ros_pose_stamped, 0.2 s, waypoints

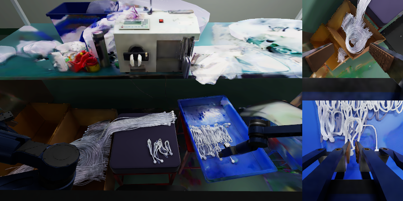R 373 -419 -205, 24 3 -97, 14 -99 0, 10. L 324 527 146, 30 0 -95, -64 -75 -20, 75. Base. Camera 21 1 651, 68 0 -73, 0 -100 0
right_pose: {position: {x: 0.3734, y: -0.4191, z: -0.2054}, orientation: {x: -0.990, y: -0.070, z: -0.120, w: 0.006}}
right_gripper: {position: 0.0102}
left_pose: {position: {x: 0.3237, y: 0.5272, z: 0.1459}, orientation: {x: -0.923, y: 0.353, z: -0.141, w: 0.053}}
left_gripper: {position: 0.0750}
base: {forward: 0.0000, left: 0.0000, turn_left: 0.000}

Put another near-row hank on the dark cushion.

right_pose: {position: {x: 0.3756, y: -0.4020, z: -0.1768}, orientation: {x: -0.989, y: -0.078, z: -0.122, w: 0.010}}
right_gripper: {position: 0.0000}
left_pose: {position: {x: 0.3239, y: 0.5270, z: 0.1458}, orientation: {x: -0.923, y: 0.353, z: -0.141, w: 0.053}}
